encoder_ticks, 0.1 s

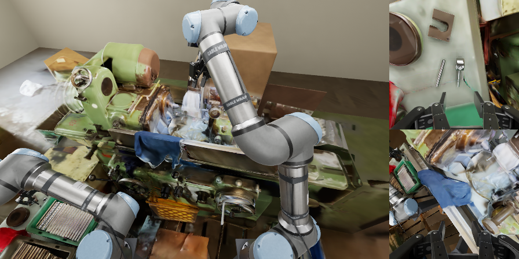R joints -61 -120 -25 -130 110 -12, 555 -48 673, -22 26 -94, 60 -72 -34, 50. L joints -17 -157 -49 -257 -93 -170, 289 832 86, -11 -20 -97, 88 -47 0, 51. Camera -111 -34 1114, 68 0 -74, 1 -100 1
1355,688,1769,570,3295,1913,50,1852,261,1493,-874,993,117,51

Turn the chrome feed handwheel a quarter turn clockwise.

1362,692,1758,571,3292,1913,50,1854,260,1494,-875,993,117,50
